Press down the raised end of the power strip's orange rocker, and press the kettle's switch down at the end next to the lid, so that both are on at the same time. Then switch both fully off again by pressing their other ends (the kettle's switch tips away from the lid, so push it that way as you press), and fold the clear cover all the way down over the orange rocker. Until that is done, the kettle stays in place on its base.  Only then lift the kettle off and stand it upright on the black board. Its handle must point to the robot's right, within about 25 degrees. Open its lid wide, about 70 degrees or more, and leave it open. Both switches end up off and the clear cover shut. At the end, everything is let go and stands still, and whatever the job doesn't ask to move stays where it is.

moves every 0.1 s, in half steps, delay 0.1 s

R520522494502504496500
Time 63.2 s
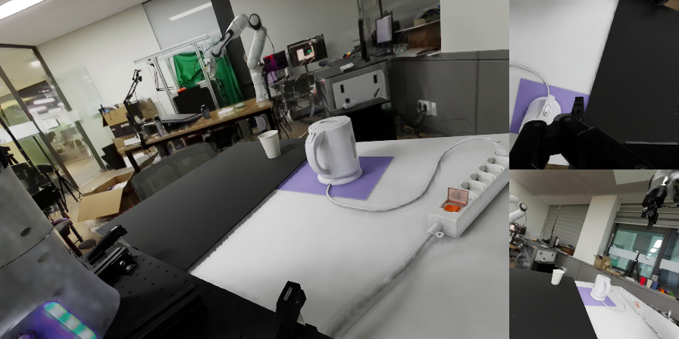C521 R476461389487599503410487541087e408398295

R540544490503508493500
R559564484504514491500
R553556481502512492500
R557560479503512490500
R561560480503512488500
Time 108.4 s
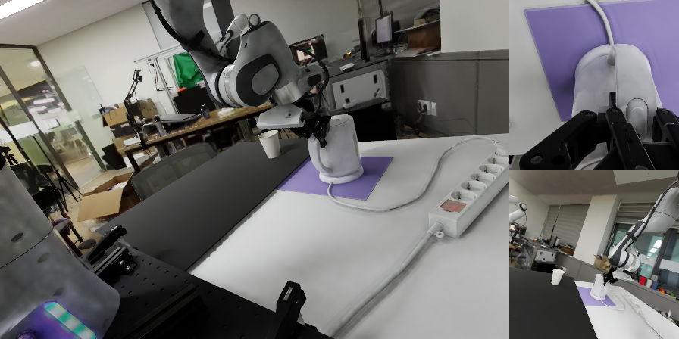C521 R532564423527593526431500573024e457425354

R498504499
R496504498
R496504498
R496504498
R496504498
R496504498
R496504498
R496504498
R496504498
R496504498
R496478498501500498490
R496454498504500495490
R498428499505500494490
R498404499509500491490
R496406498509498491490
R492420494506498492479
R487438489504498495481
R489446490504500495481
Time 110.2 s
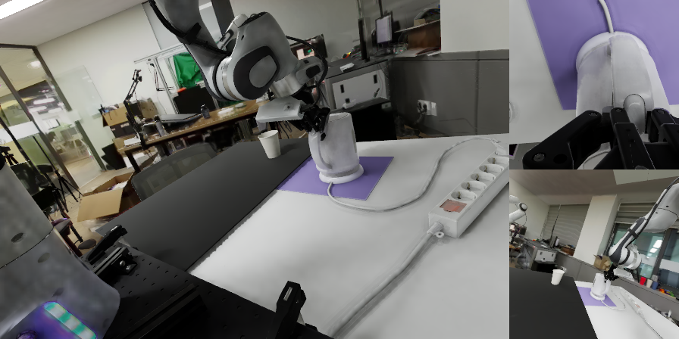C521 R533558424529592528431500573019e456423352

R490448493504500495481
R492448494504500495490
R493450497504500495490
R496454500504500495490
R501462503504500495490
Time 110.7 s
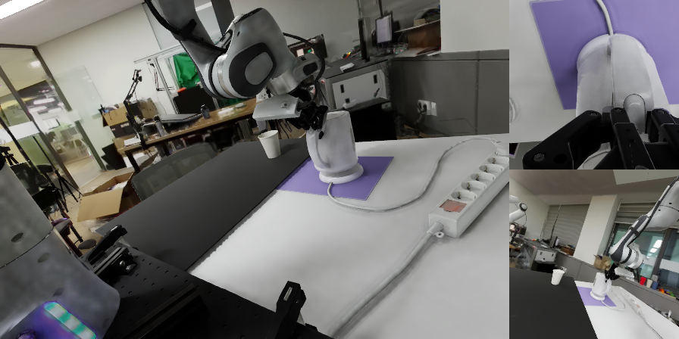C521 R532555422530591528431500573019e454420351

R502476505
R503490504
R503502504
R505508504
R505508504
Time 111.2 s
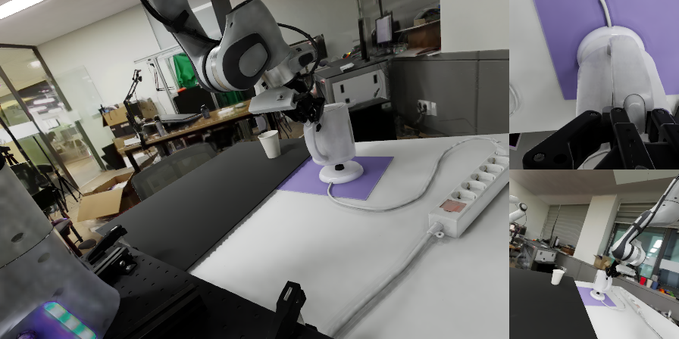C521 R531551422531590529431500573019e452418349

R506508505
R506508505
R506506505
R506506505
R506504505
R505502507
R505500504
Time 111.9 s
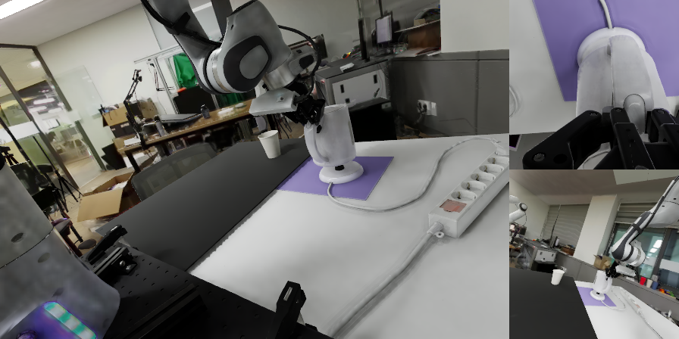C521 R532552422531590529431500573019e453418349

R503498504
hold
hold
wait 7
R480500506500484500490
R462498515500468500490
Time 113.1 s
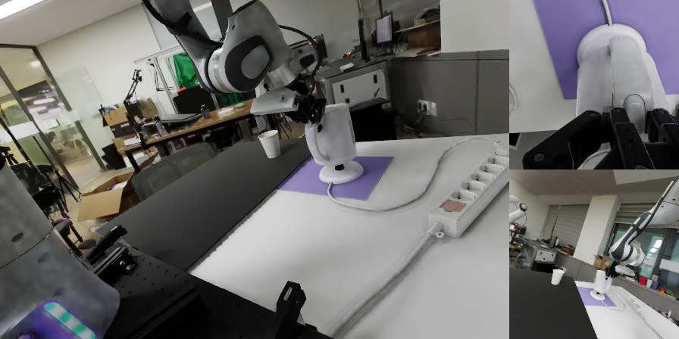C521 R532552423531590530431500572019e454419349

R446498521500454500490
R442494519498448499490
R442492514498444499490
R441490512499444497490
R438492513498442499490
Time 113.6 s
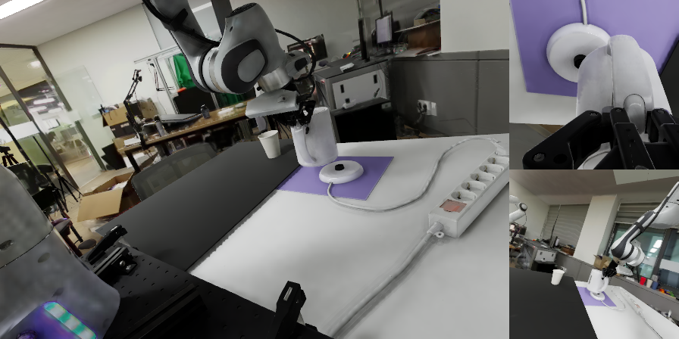C521 R522552430521590538413499549019e459418343

R438494514498442499490
R437496516498442499490
R436498518498442499490
R437500521498442499490
R437502521498442499490
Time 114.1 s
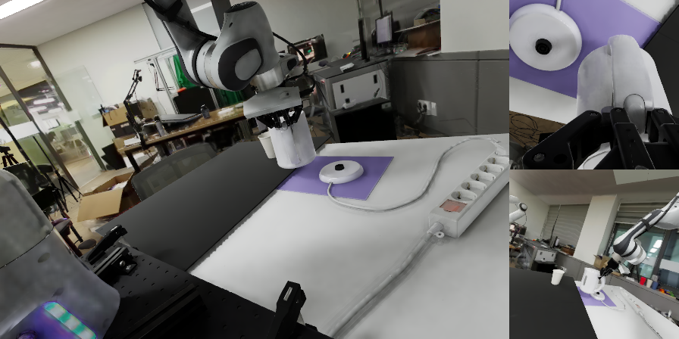C521 R510551434507590542401500517019e463418336

R438504523500442500490
R440504524500442500490
R440504527502442501490
R444502529502442501490
R445502531502444501490
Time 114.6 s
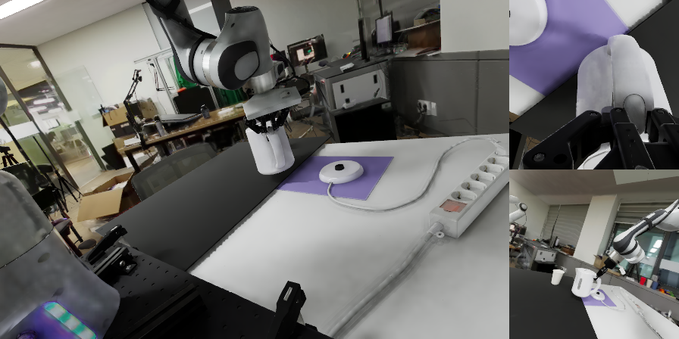C521 R498552438493591541402500483019e468421332

R444504533502444501490
R444504533502444501490
R443504535502442501490
R446504534504442502490
R447506532503442504490
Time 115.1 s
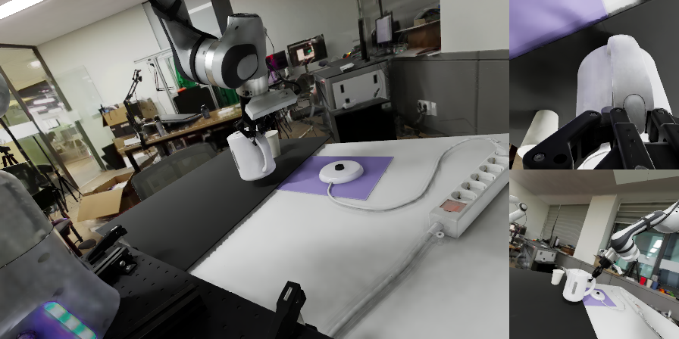C521 R486554442480591536413500451019e472425332

R456510528503446504490
R464512525503450504490
R474522523502466501490
R479530521502478501490
R485536517502488501490
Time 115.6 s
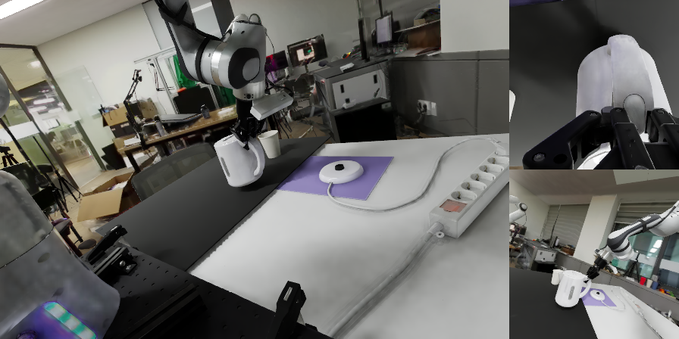C521 R479557446471591531428500431019e476430334

R490538511500492500490
R497534510
R504524511
R506518512
R506516512
